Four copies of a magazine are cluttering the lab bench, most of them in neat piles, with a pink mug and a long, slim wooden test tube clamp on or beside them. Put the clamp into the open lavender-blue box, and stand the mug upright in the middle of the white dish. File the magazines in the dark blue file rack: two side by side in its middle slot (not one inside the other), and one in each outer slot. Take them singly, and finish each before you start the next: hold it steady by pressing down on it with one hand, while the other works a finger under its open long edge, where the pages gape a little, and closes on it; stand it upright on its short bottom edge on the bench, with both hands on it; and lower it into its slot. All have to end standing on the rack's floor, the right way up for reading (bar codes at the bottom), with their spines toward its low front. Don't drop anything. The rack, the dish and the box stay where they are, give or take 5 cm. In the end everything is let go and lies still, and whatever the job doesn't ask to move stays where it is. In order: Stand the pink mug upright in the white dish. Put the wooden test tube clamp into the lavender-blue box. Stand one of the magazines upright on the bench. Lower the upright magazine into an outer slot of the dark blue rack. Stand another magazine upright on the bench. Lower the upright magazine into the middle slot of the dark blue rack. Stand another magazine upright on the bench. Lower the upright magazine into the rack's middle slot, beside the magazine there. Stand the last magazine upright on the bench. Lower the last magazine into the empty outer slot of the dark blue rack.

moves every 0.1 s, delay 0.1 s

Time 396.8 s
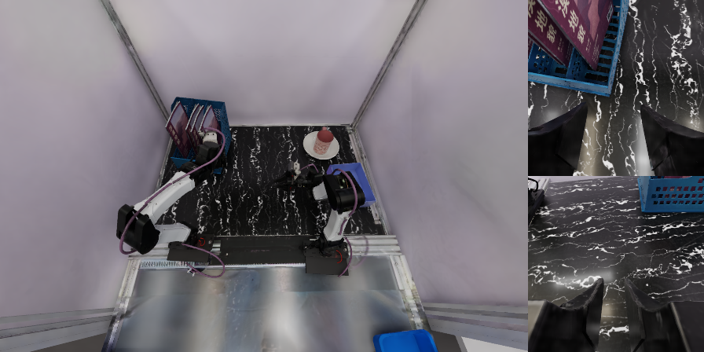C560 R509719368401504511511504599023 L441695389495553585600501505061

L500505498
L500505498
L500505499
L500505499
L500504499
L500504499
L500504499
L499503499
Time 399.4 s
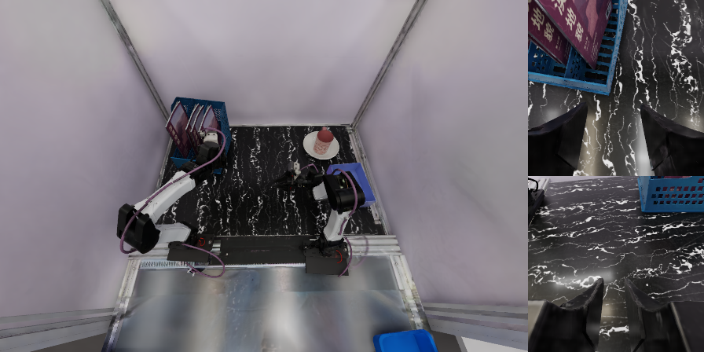C560 R509719368401504511511504599023 L441696388495554584600502504061

done
